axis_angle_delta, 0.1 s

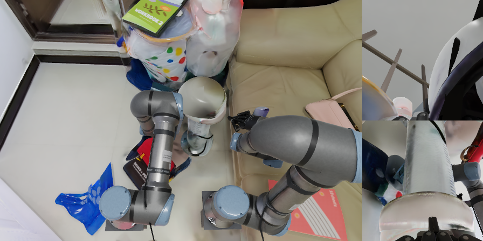R 410 -279 537, 53 60 -59, -76 66 -2, 0. L 607 -48 519, 18 -23 96, -67 -74 -6, 8. Camera -139 -8 1492, 49 -2 -87, -1 -100 2

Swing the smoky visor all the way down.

right position: -0.6 -0.7 0.8; rotation: -0.45 -0.80 0.40 0.2; gripper: 0.0
left position: 0.0 0.0 0.0; rotation: -1.00 0.06 0.00 0.5; gripper: 4.6
